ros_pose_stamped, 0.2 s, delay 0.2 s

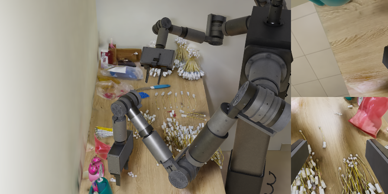R 477 -97 268, -2 80 -59, 100 1 -2, 50. L 447 430 186, -2 2 -100, -1 -100 -2, 80. Camera 37 1524 1361, 23 -78 -58, -96 -28 0
right_pose: {position: {x: 0.4768, y: -0.0969, z: 0.2679}, orientation: {x: -0.631, y: -0.631, z: -0.312, w: 0.326}}
right_gripper: {position: 0.0500}
left_pose: {position: {x: 0.4473, y: 0.4302, z: 0.1864}, orientation: {x: -1.000, y: 0.005, z: 0.009, w: 0.009}}
left_gripper: {position: 0.0800}

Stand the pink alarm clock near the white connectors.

right_pose: {position: {x: 0.4556, y: -0.1114, z: 0.2923}, orientation: {x: -0.578, y: -0.674, z: -0.298, w: 0.350}}
right_gripper: {position: 0.0502}
left_pose: {position: {x: 0.4473, y: 0.4302, z: 0.1864}, orientation: {x: -1.000, y: 0.006, z: 0.009, w: 0.009}}
